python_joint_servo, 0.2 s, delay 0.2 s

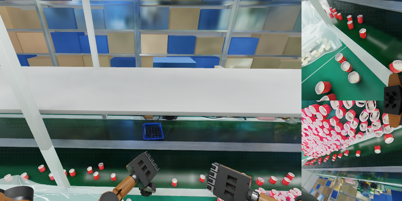R joints 87 -69 66 91 -133 -2 -79, 529 -353 138, 44 -49 -75, -88 -38 -26, 47, tips -97 -76 147, -99 -120 154, -78 -141 150, -37 -90 43, -19 -109 35. L joints -112 -100 -57 50 -85 25 -74, 604 51 79, 11 39 -91, 99 -4 10, 47, tips -97 75 148, -101 124 155, -77 140 150, -37 91 43, -18 109 34. Torso joints 615. Base. Camera 90 3 837, 89 0 -45, 0 -100 1
right.servo_j([1.519, -1.204, 1.145, 1.587, -2.326, -0.043, -1.383])
right.gripper.move(0.047)
right.move_thumb(-0.097, -0.076, 0.147)
right.move_index(-0.099, -0.120, 0.154)
right.move_middle(-0.078, -0.141, 0.150)
right.move_ring(-0.037, -0.090, 0.043)
right.move_little(-0.019, -0.109, 0.035)
left.servo_j([-1.954, -1.750, -0.989, 0.864, -1.482, 0.429, -1.296])
left.gripper.move(0.047)
left.move_thumb(-0.097, 0.075, 0.148)
left.move_index(-0.101, 0.124, 0.155)
left.move_middle(-0.077, 0.140, 0.150)
left.move_ring(-0.037, 0.091, 0.043)
left.move_little(-0.018, 0.109, 0.034)
torso.move(0.615)
base.move(0.000, 0.000, 0.000)

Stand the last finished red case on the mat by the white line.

right.gripper.move(0.045)
right.move_little(-0.019, -0.109, 0.036)
left.servo_j([-1.968, -1.751, -0.986, 0.847, -1.472, 0.430, -1.311])
left.gripper.move(0.046)
left.move_middle(-0.076, 0.140, 0.150)
left.move_little(-0.018, 0.109, 0.035)
base.move(0.000, 0.000, -0.002)
